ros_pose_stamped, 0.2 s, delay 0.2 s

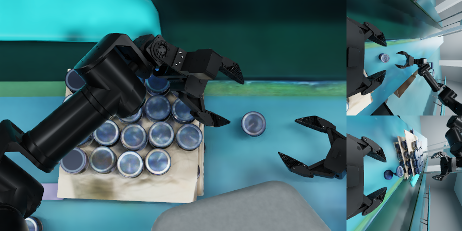R 323 -223 73, 46 79 -40, 86 -50 -1, 88. L 372 -86 220, -27 -75 -60, -94 35 -2, 87. Camera 149 56 1178, 20 0 -98, -1 -100 0
right_pose: {position: {x: 0.3227, y: -0.2228, z: 0.0727}, orientation: {x: -0.726, y: -0.415, z: -0.474, w: 0.275}}
right_gripper: {position: 0.0879}
left_pose: {position: {x: 0.3715, y: -0.0856, z: 0.2203}, orientation: {x: 0.505, y: -0.739, z: 0.262, w: 0.360}}
left_gripper: {position: 0.0866}

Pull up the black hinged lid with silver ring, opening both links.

finished: true
